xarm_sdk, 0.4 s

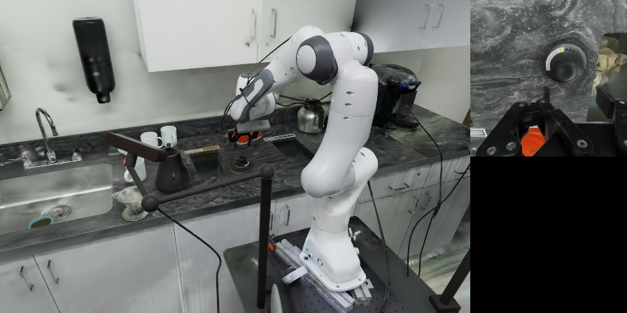R 530 108 109, 20 0 -98, 2 100 0, 62. Camera -610 534 763, 82 -28 -50, -33 -95 0
arm.set_servo_cartesian([529.7, 108.3, 109.2, 180.0, 11.3, 178.7])
arm.set_gripper_position(601)

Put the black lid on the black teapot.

arm.set_servo_cartesian([530.1, 107.3, 80.6, 179.9, 11.3, 178.8])
arm.set_gripper_position(598)
